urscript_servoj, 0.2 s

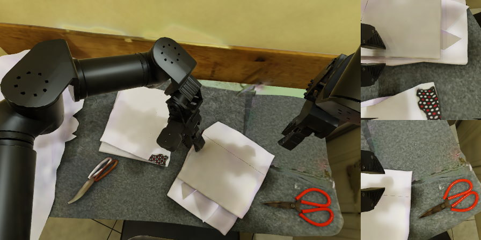R joints 35 -139 -41 -115 89 -68 -28, 366 -245 200, -4 2 -100, -90 42 4, 25. L joints 84 163 65 -74 -12 -55 -45, 365 -9 43, -20 -25 -95, 36 88 -30, 25. Camera 157 12 758, 38 4 -92, 11 -99 0
servoj([0.6060, -2.4316, -0.7166, -2.0145, 1.5453, -1.1942, -0.4847]) # right
rq_move(197) # right
servoj([1.4619, 2.8491, 1.1392, -1.2890, -0.2180, -0.9621, -0.7859]) # left
rq_move(196) # left

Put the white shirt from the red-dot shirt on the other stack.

rq_move(194) # right
servoj([1.4958, 2.8422, 1.1812, -1.2840, -0.2284, -0.9642, -0.8225]) # left
rq_move(194) # left
